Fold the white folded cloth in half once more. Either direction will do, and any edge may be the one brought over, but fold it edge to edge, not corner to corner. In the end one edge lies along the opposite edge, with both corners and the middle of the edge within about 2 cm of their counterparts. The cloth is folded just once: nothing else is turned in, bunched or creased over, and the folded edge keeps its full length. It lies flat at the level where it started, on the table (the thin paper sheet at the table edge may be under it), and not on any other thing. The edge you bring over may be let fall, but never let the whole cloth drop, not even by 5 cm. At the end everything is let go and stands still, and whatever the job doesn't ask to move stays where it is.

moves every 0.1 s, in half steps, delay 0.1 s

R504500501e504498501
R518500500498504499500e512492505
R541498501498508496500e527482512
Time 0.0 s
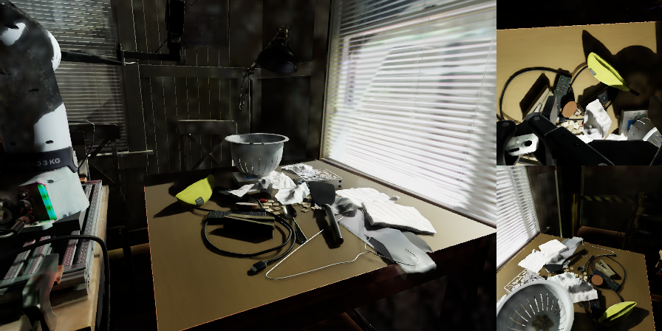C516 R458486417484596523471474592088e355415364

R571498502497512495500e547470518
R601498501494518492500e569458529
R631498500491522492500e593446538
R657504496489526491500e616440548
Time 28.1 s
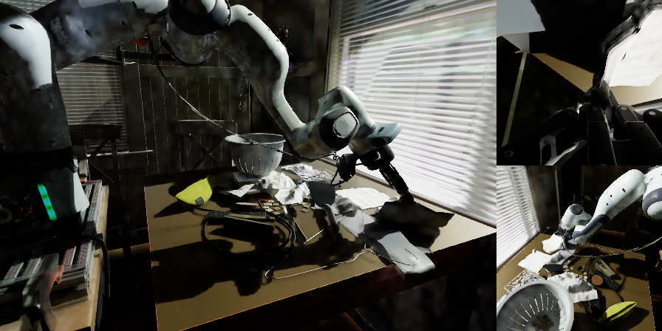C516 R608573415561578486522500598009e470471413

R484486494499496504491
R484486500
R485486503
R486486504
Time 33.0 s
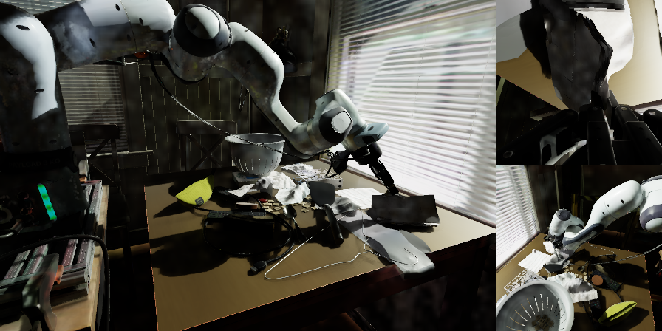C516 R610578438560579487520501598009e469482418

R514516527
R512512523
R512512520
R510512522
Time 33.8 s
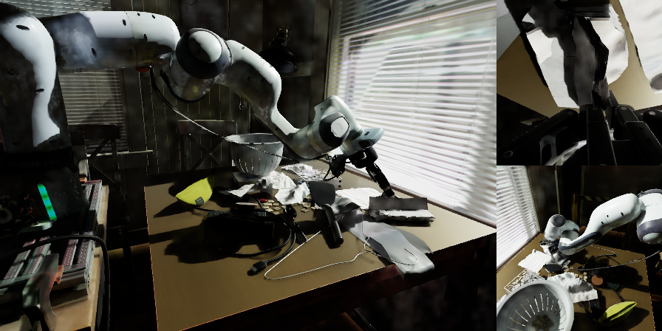C516 R612582445560579486520502598009e469493417

R509506505
R507504501
R505502497
R504500498
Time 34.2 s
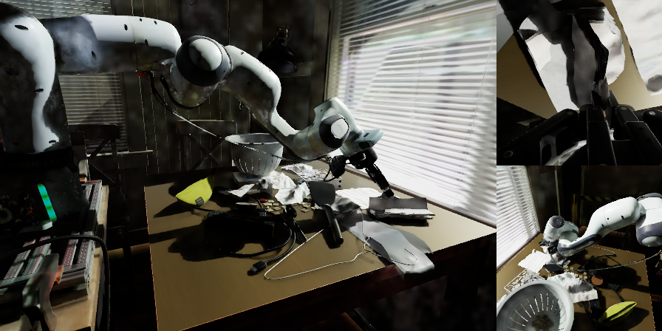C516 R612582446561578486520502598009e469496416

R503500497
hold
hold
hold
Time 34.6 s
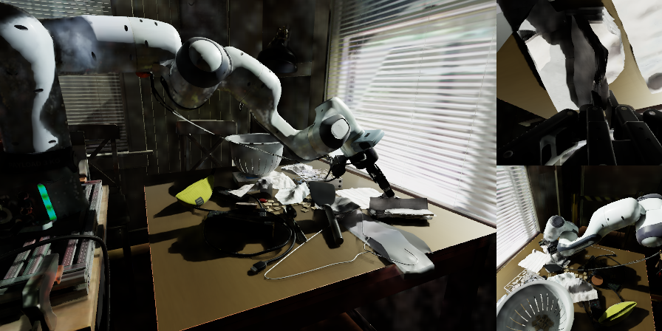C516 R613582445560579487521500598009e469497416

hold
hold
hold
R500512497
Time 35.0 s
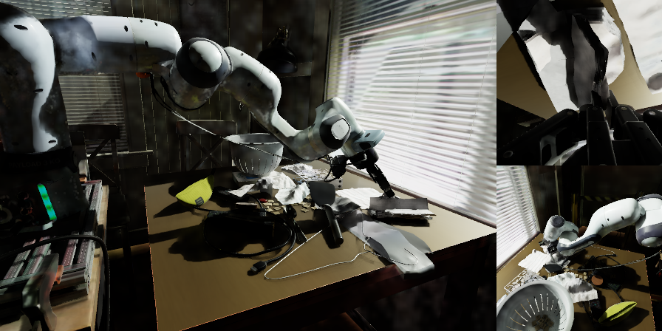C516 R613582445560579487521500598009e469497416

R499522494
R496526492500500500531
R493528489500500500531
R490526487501500498530
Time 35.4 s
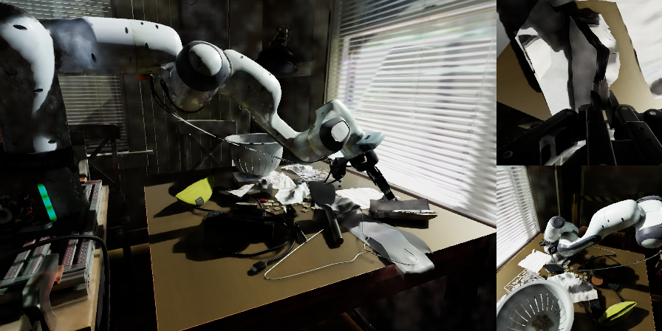C516 R612585444560579486521501598019e469499415

R492520488501500498521
R491514489503500497512
R492508491
R491506492
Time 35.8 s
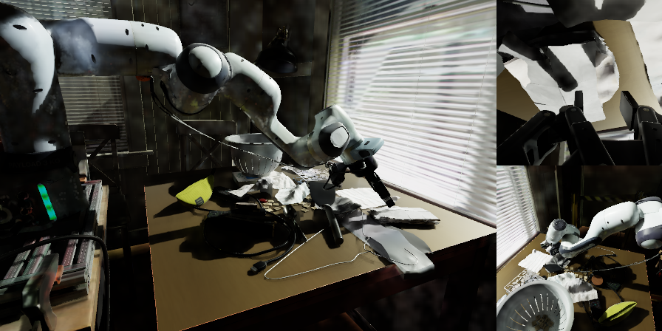C516 R611589442560579487520501598041e469500415

R488506493
R485506493
R487504494
R487498497
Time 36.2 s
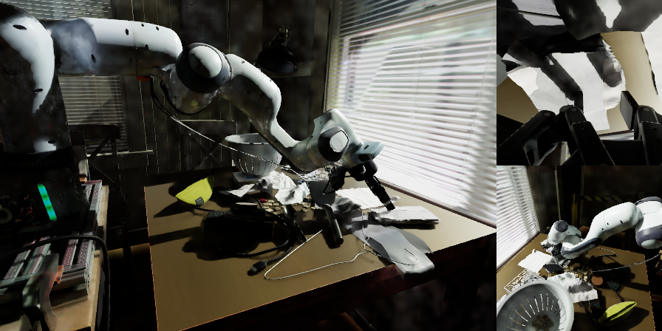C516 R611591441560579487519501598041e469500415

R489494501
R490490502
R489490504
R490490502
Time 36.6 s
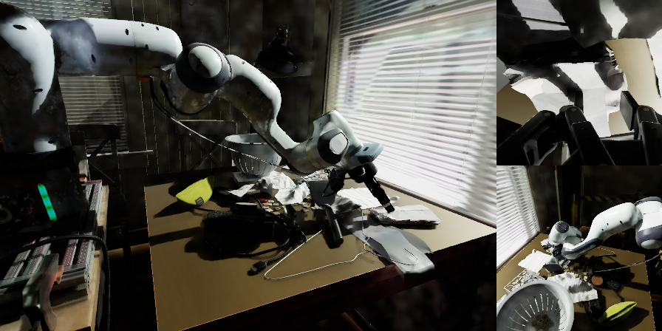C516 R611591441561578488519500598041e469499415

R487496497
R483510486499504504500
R481524476498504506500
R482532472498504506500
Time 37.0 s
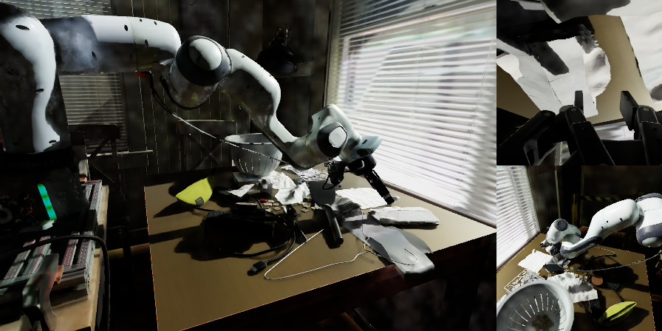C516 R611586444562578489520499598041e469496417

R486530476
R493520486
R500506497
R503498503
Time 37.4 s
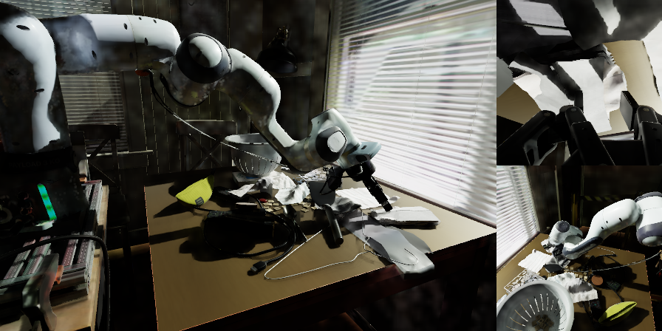C516 R609590440560579487521500598041e469495417

R505496504
R505496504
R505498504
R503498505
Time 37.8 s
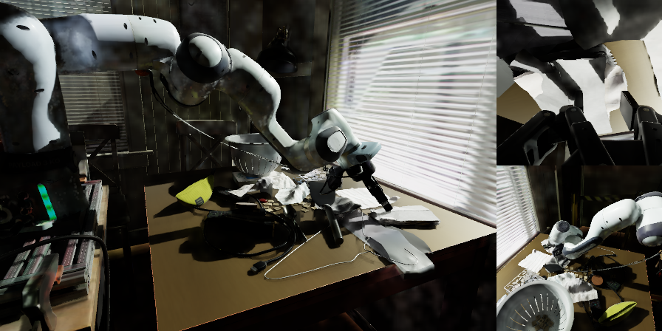C516 R609590441560579487521500598041e469495417

R503500503
hold
hold
hold
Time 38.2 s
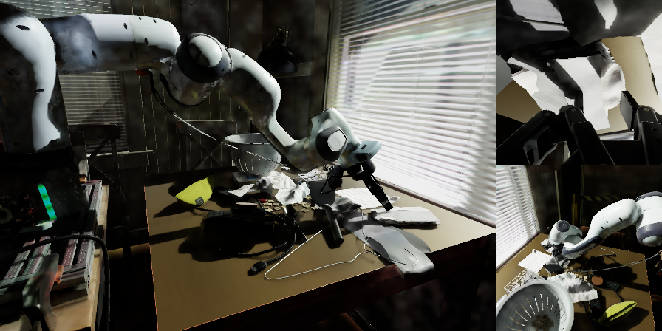C516 R609590441560579487521500598041e469494417

R500504500
R500504500
R500504500
R500504500
R500480500
R499456502
R491424498501500511500
R481396495503500521500
R465380489504498532500
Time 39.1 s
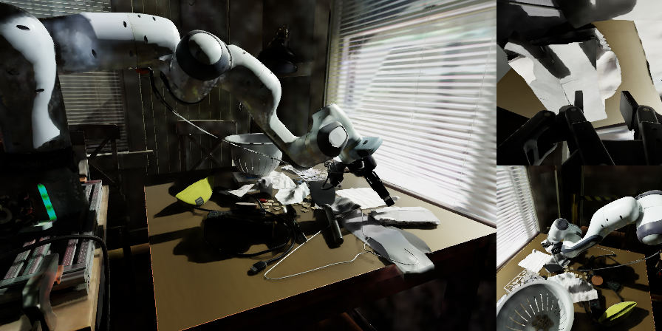C516 R611583442559579488521499598041e469489417

R453372487505498538500
R450408492506496531500
R452450499505496522500
R453490503503496515500
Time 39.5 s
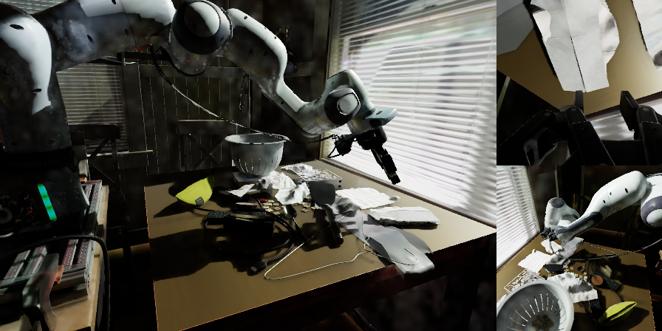C516 R610565440550586489522500598041e470476415

R459514502501496511500
R466516503501496508500
R472508503502496507500
R477502502501498506500
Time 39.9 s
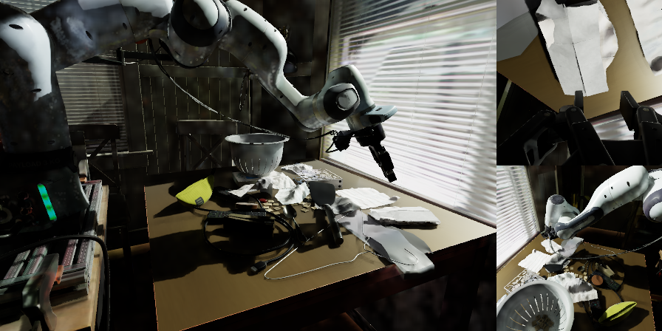C516 R607567440547587490521500598041e469472415

R480504499
R481510495
R486516491
R492514491
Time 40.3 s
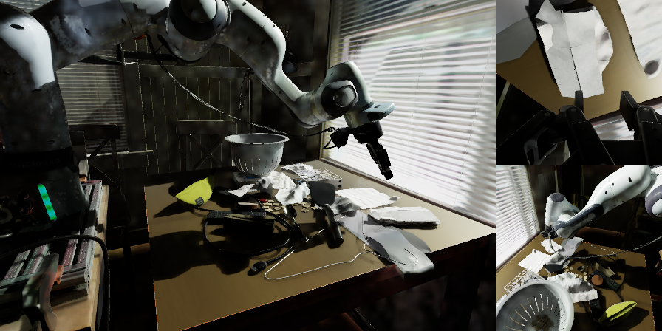C516 R605566441545589491520500598041e469470416

R501508493
R504502495
R507498498
R507498501
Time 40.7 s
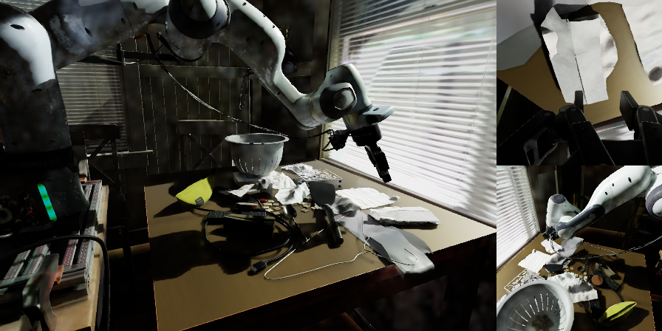C516 R604567440545589490521500598041e469469416

R506500502
R505500504
R505500504
R504500501
R504500501
R506500499
R504502501
R504502501
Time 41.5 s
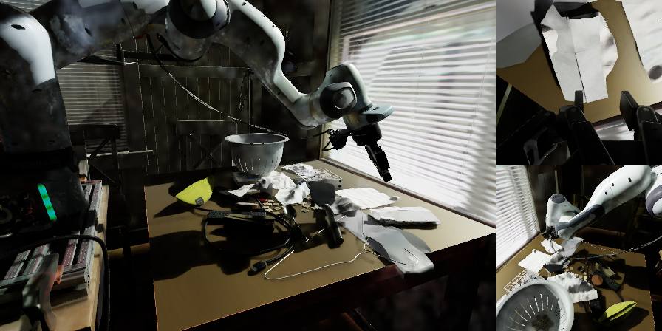C516 R604567440546588490520501598041e469469416

R503504500
R503504500
R503506500
R503504500
R501504498
hold
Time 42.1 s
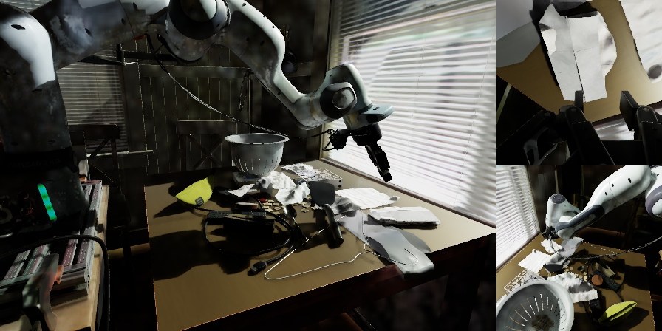C516 R605567440546588490520501598041e469470416

hold
hold
hold
hold
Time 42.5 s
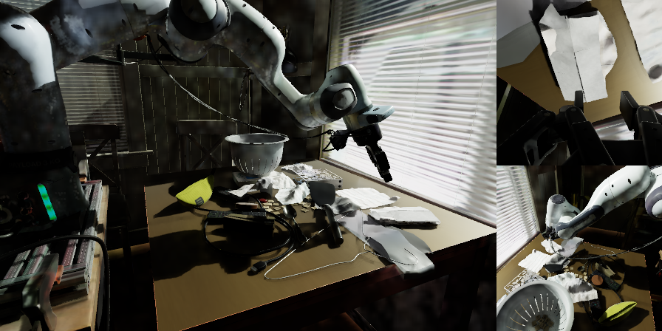C516 R605567440546588490521500598041e469470416

hold
hold
hold
hold
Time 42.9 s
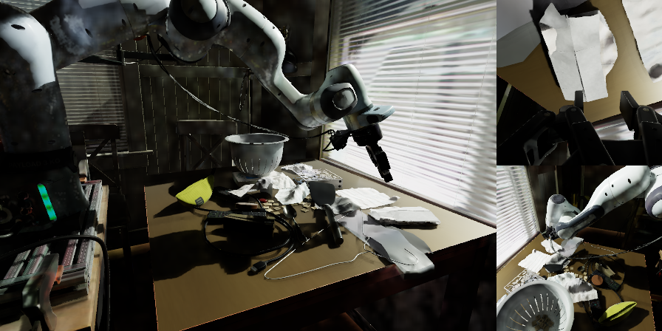C516 R605567440546588490521500598041e469470416

hold
hold
hold
hold
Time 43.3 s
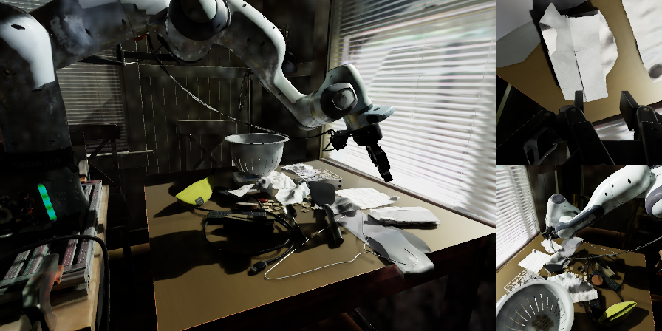C516 R605567440546588490521500598041e469470416

done
